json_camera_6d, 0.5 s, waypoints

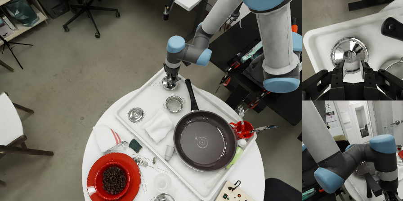R 111 -123 1093, 1 43 90, 53 76 -37, 30. Camera 1017, -1 -44 -90
{"arm": {"position": [0.111, -0.123, 1.093], "rotation": [0.848, -0.483, 0.218, 0.530, 0.763, -0.369], "gripper": 0.030}}

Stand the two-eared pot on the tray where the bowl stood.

{"arm": {"position": [0.112, -0.121, 1.083], "rotation": [0.870, -0.451, 0.200, 0.494, 0.787, -0.371], "gripper": 0.030}}
